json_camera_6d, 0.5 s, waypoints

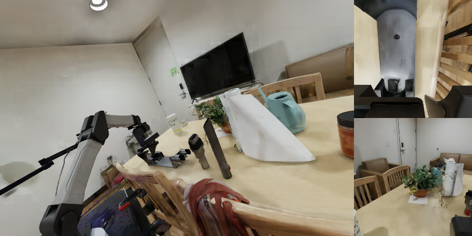R -167 247 805, 51 86 8, -54 39 -74, 56. Camera 394, -40 -89 -22
{"arm": {"position": [-0.167, 0.247, 0.805], "rotation": [0.665, -0.338, -0.666, -0.544, 0.391, -0.742], "gripper": 0.056}}

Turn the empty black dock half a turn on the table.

{"arm": {"position": [-0.155, 0.265, 0.812], "rotation": [0.668, -0.329, -0.668, -0.536, 0.410, -0.738], "gripper": 0.056}}
